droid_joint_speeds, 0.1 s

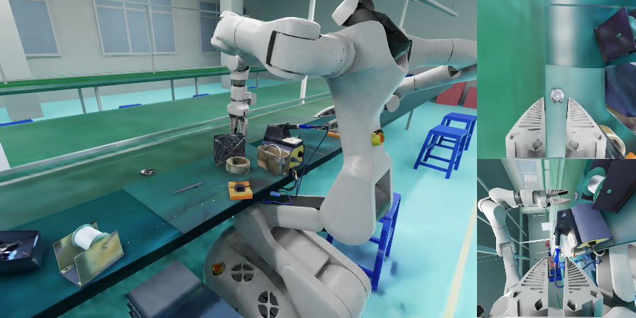R joints -163 -36 61 -129 113 -65 43, 153 -181 190, 43 89 -16, -17 -10 -98, 40. L joints -33 -5 110 -69 -51 62 -55, 496 -91 64, 2 0 -100, -100 5 -2, 57. Camera -287 745 462, 62 -67 -40, -73 -69 1

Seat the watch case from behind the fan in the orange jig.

[-0.02, 0.01, -0.05, 0.01, 0.05, 0.01, -0.02, 0.66, 0.04, 0.03, -0.06, -0.03, -0.04, 0.11, 0.13, 0.53]
